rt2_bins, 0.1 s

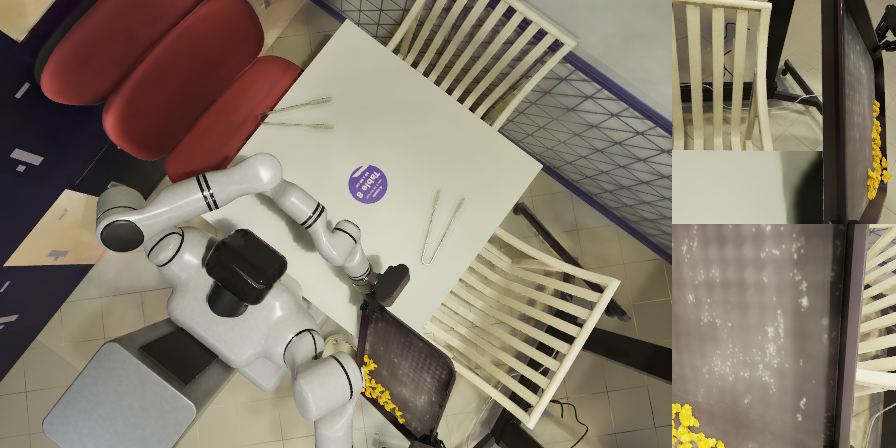R -60 -616 127, 38 -11 -92, 34 -91 25, 8. L 136 -285 185, -22 -56 -80, -98 11 19, 6. Camera 177 -100 1261, 6 4 -100, 60 -80 1

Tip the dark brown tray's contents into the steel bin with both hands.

0 124 128 128 127 126 125 255 127 126 129 127 126 125 255
